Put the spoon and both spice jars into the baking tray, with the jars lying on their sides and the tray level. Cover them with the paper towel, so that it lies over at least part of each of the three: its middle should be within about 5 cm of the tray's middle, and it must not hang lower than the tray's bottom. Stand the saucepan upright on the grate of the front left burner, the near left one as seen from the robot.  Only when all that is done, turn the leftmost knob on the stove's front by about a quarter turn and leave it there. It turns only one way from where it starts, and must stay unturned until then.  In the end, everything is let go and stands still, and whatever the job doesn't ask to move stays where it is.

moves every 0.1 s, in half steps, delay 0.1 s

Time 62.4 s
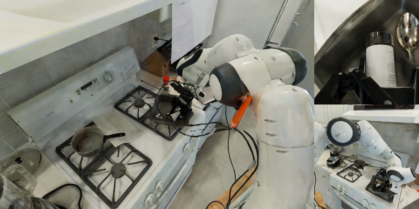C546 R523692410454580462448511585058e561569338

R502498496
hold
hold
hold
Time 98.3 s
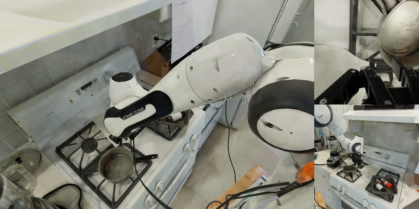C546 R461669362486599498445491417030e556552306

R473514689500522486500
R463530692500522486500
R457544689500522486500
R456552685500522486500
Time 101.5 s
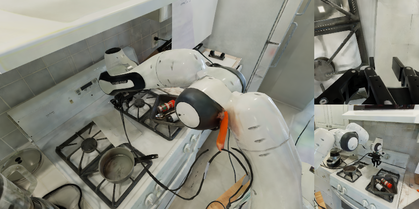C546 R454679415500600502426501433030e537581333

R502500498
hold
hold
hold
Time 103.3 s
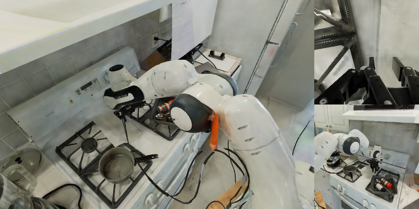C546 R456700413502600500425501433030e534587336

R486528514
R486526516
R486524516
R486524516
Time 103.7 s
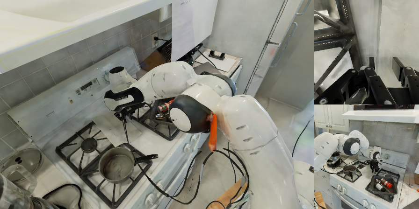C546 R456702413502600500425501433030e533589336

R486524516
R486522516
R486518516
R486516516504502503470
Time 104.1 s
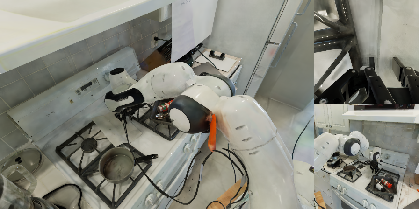C546 R456703413502600500425501433030e533589336

R486514516504502503470
R488512514502502502473
R489508509502502502482
R493508505500500500491
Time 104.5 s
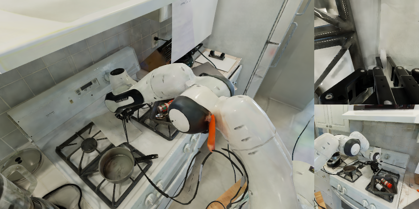C546 R455704414501600502425502434009e533590337

R494508501500500500492
R498508500500500500492
R500506498498500500492
R502506498
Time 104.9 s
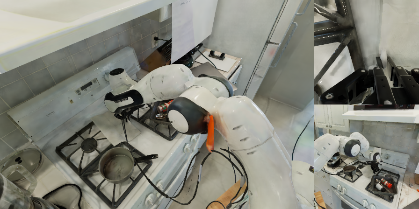C546 R454704415500600503425502434008e532591337

R502506496
R502506496
R502506496
R502506496
R502506496
R503506496
R503506496
R503506496
R503506496
R503506496
R503506496
R503484496
R503462496
R503424496
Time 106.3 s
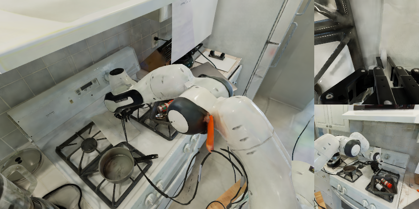C546 R453704416500600503425502434008e533591337

R505386493
R518350484496496498492
R531328472496494498492
R565340452496484498492
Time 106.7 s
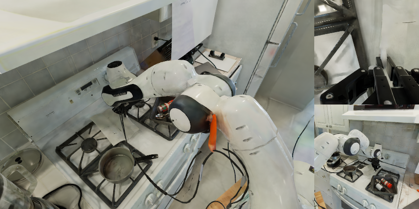C546 R452692417499600504425502434008e534587335

R596360432494474497492
R632402411494464497492
R657432396494458497492
R670452387494454499492
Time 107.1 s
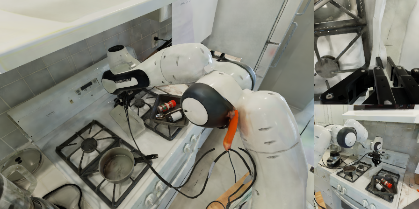C546 R461674414500600504431503427008e541573330

R671462380496452500492
R671466378498452500492
R668466375498452502492
R666466377498454502492
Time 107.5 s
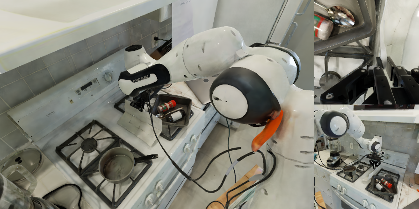C546 R481671404501600502448503414008e554559320

R664466377498454504492
R653484419498458504492
R642504458499464506492
R610528513499476506492
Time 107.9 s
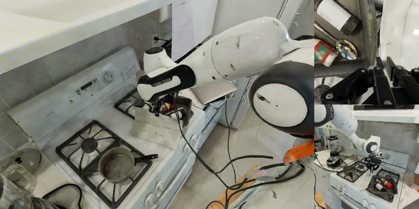C546 R502668394502600502467503406008e565550309

R579546553499484506492
R554550578497490506492
R536552594497494504492
R525540608497494504492
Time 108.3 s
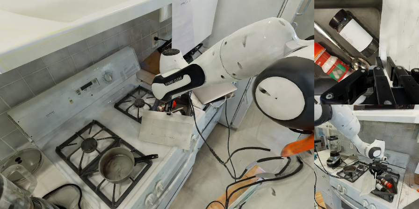C546 R516673402501600503473503404008e567550311

R522530616497494504492
R521520620497494504492
R523514620497496504492
R524510614495496505492
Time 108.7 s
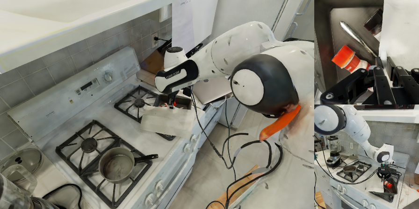C546 R521679422501600504474504404008e564558325

R521508608492496503492
R517506587493494505492
R510504569493494505492
R503500538493496505492
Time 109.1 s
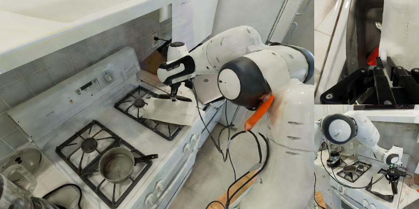C546 R525681436501600504474505404008e563564333

R498494514493496505492
R494488499495496505492
R495486493495496505492
R497484488495496505518
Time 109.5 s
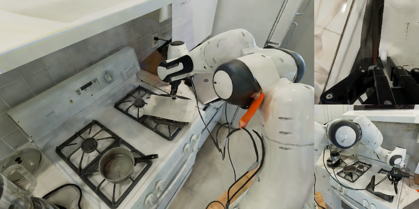C546 R525683441501600504474504404008e563568337

R496486486495496505518
R498488486495496505517
R501490490497496504509
R503490492
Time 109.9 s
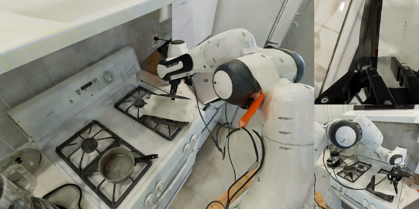C546 R524682441500600502475502403026e563568337

R505492493
R503494494
R501498494
R501500494
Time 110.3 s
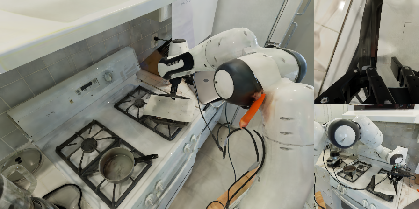C546 R524681441499600502476501403026e563568337

R499502492
R499502494
R500502496
hold
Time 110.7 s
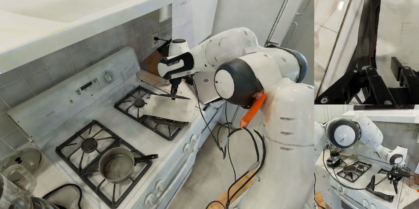C546 R524681440499600501476501403026e563567337

hold
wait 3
R498478502
R498456502
R496420497502502500500
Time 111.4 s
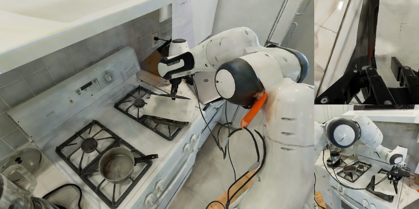C546 R524679440498600502476501403026e564566335

R495392489502504498500
R473402447512516499500
R451420409522526497500
R429460366532536494500
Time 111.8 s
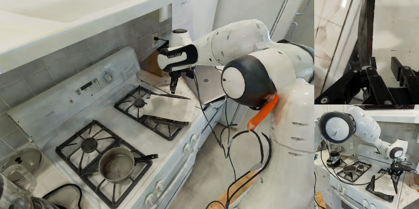C546 R522667438497600506473505404026e565561330

R420490339539540493500
R422506326542542495500
R430512323544542499500
R439508328541536503500
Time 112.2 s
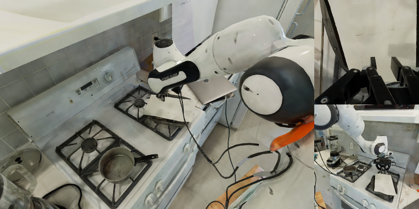C546 R505665413504597526454525415026e565551311

R443504334539532507500
R446502335534524512500
R446500337530518516500
R450500337526510519500
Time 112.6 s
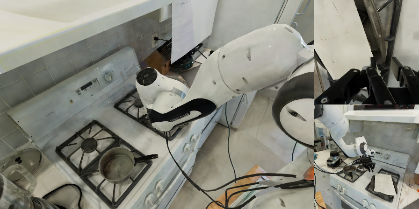C546 R496667390505592540444536425026e568546299

R452500339523504521500
R456498338519496524500
R456498338517492526500
R458498338518490528500
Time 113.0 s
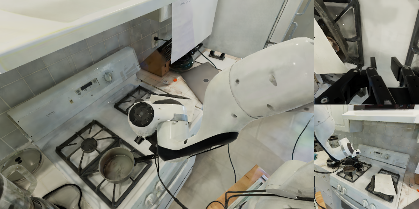C546 R488669364496587549441537428026e573544288

R458498336516488528500
R456498336516488528500
R454498336516486528500
R464508341511488527500
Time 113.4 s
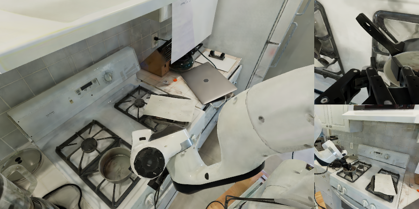C546 R482671337482583553442535426026e577544278

R475520346507490525500
R497540361503494522500
R513554372498496518500
R529570390494500515500
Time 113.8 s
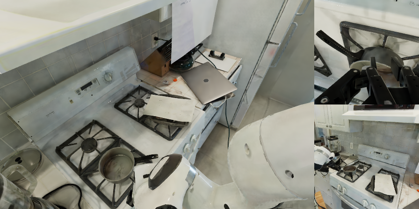C546 R481677313471579555443531424026e579544272

R538580401490502513500
R548596434481502510505
R556608461475500507505
R552608494470500506507
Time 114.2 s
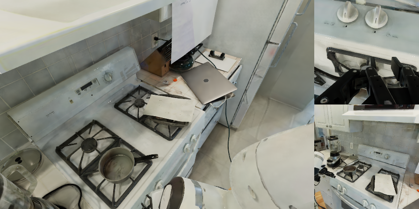C546 R492691300465579551443525422031e575544273

R546604515468502502500
R531586520472502501500
R516572518474504501500
R495546509482502502500
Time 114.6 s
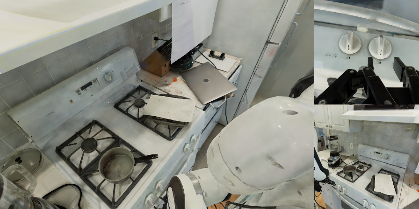C546 R502703303465584543443517419034e567545282

R476526503488502503500
R466512500493502505500
R462504503495502507500
R462502505497502506500
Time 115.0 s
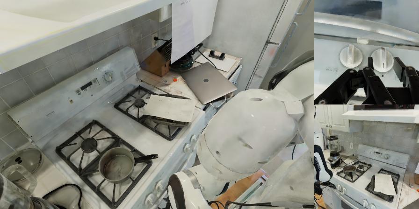C546 R505707303467586538443514419034e562546288

R464502504497500506500
R470502504
R482504502
R492504499
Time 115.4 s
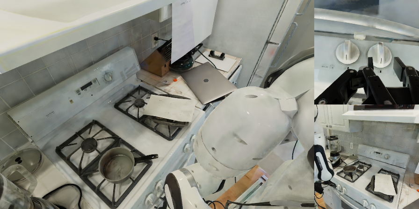C546 R501707303465586537443512419034e561547289

R498504498
hold
hold
R500496500
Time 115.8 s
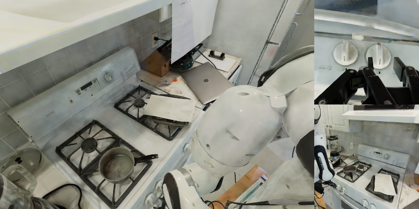C546 R500708303465586537442511419034e559547291

R500496500
R500496502
R500496502
R502496502
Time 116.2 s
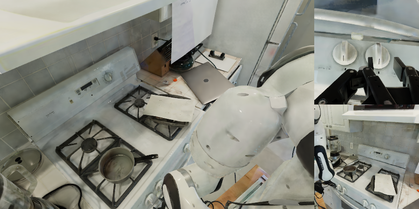C546 R500708303464586537443511419034e559547291

R502496502
R502496502
R502496502
R502496502
R502496502
R502498502
R504498500
R504500500
R504500500
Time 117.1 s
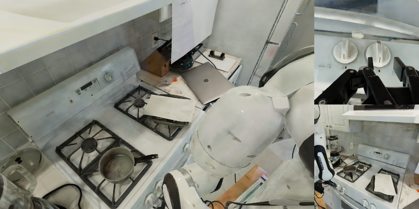C546 R500707303464586537443511419034e560547290

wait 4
R494518503
R489536507
R481552512
R477564511
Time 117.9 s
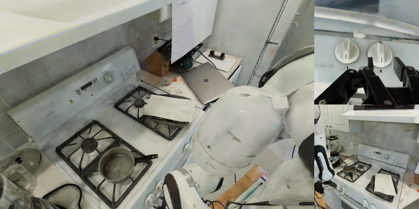C546 R500708305464585539442512419034e559547291

R473566507
R472564503494500499500
R474558503494500499500
R476550503494500499494
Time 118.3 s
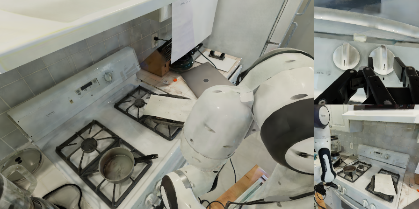C546 R499714306464585539442513419034e552551298

R476542503496500498494
R476538505496500498495
R478536505
R479534507
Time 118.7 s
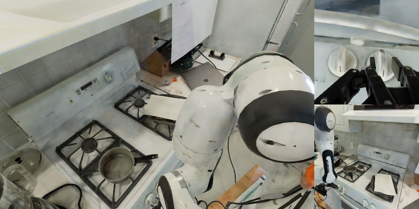C546 R497718307465585538442512420028e548554303

R483530506e478530551
R486526504e482526547
R488522501
R488518499
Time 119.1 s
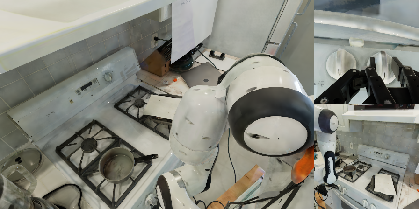C546 R496720308465586538441511420028e546556306

R486516498
R486514498
R488514497
R494512499
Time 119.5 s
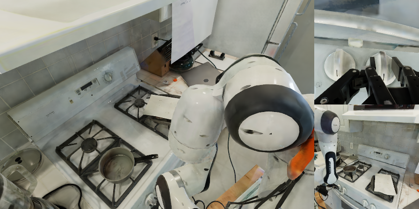C546 R495720308465586538442511420028e546557308

R498508498
hold
hold
R500494500
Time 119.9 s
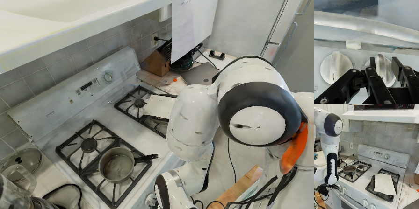C546 R494722308465586536442511419028e545558310

R500494502
R500494502
R500494502
R500494502
R500494502
R500494502
R500494502
R502496502
R504498500
R504498500
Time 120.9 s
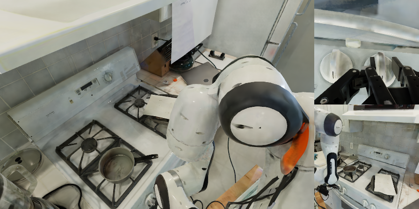C546 R494722308465586537442511419028e545558310

R506500497
R506500497
R504500498
hold
R500500498500500500489
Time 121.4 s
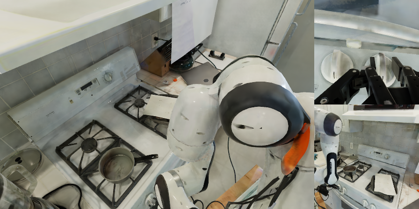C546 R494722308465586537443511419028e545558310

R500500498500500500489
R500500498500500500491
hold
hold
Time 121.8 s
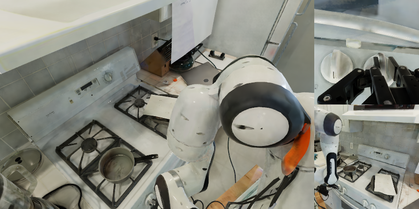C546 R494722308465586537443511419017e545558310

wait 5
R498508504500502500483
R498508504500502500483
R498508504500502500486
R496508502500502500489
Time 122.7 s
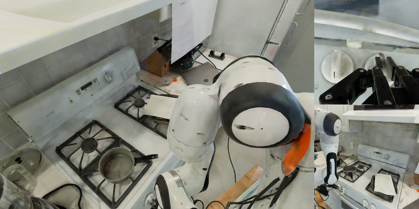C546 R495722308465586537443512419011e545558310

R496508502500502500489
R496508502500502500489
R496508502
R496508502
R496508502
R496508502
R500498498508488497490
R502496498515476494490
R504494498525462489490
R506494497529454486490
R506494499532452484490
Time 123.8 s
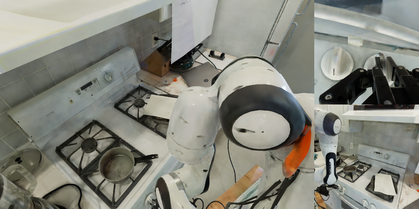C546 R495722308463584540452520415012e544558308

R504496500532450482490
R502498502534450482490
R502498502534452480490
R502498504536452480490
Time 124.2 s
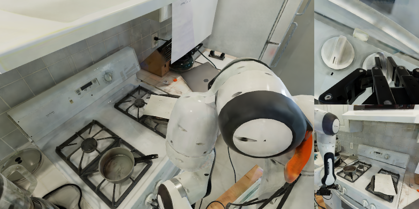C546 R495722308460580545473536411013e542558306

R500500504536454480490
R499502506538456479490
R499502506538458477490
R499502506540460477490
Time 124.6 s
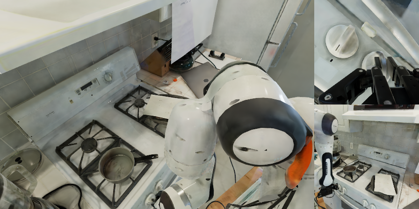C546 R495721309458576549492550414013e540559303

R497504506540460477490
R497504506539460475490
R495504507539462475490
R495504505541464473490
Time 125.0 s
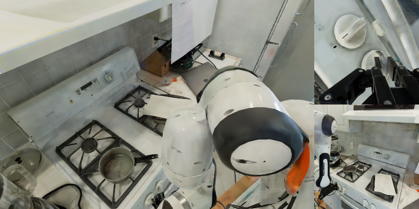C546 R495721309456571555512565425014e537560300

R495504505541466473490
R493504505541468473490
R491508507541468471490
R489510509541470471490
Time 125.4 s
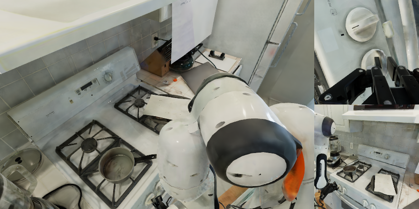C546 R496721309454565561531576443013e533562297

R489510509541470469490
R489512509535476472490
R489512509531482476490
R489512509522488481490
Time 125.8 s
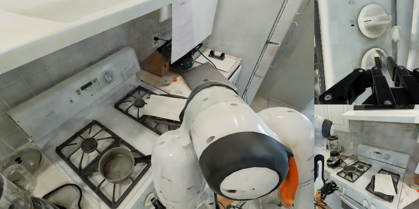C546 R496720310453559566549580464013e529565294

R489512507516492484490
R491512507511494489490
R491512507507498491490
R491512507505498493490
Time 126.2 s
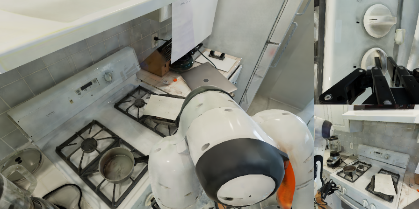C546 R496720310453557567554579471013e528566293

R491512507503500496490
R491512505
R493512505
R500500500500500500490
hold
